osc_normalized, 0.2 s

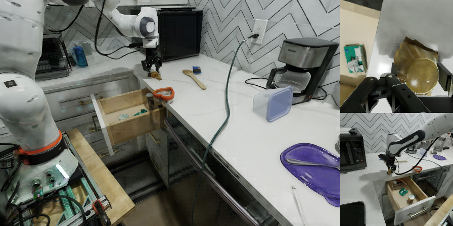R 625 195 21, 0 0 -100, 100 2 0, 57. Camera 37 -609 404, 55 62 -56, 74 -67 -1

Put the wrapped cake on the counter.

[0.000, -0.001, -0.009, -0.003, 0.017, -0.002, -0.74]
